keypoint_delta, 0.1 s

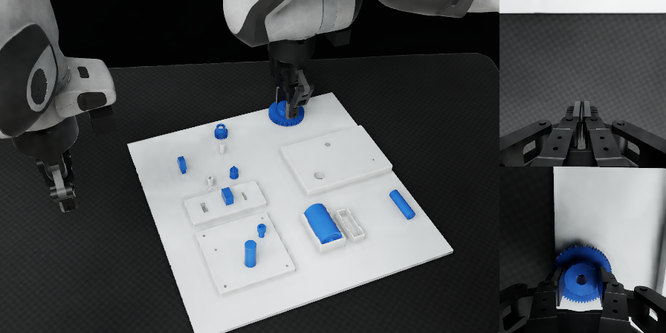R 68 663 800, -1 100 1, 37 1 -93, 31. L -237 590 516, 0 100 0, 36 0 -93, 1. Camera 700, 0 72 70, 100 0 0

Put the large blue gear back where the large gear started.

R501500498495501511505500485 L500500500498500504502500496
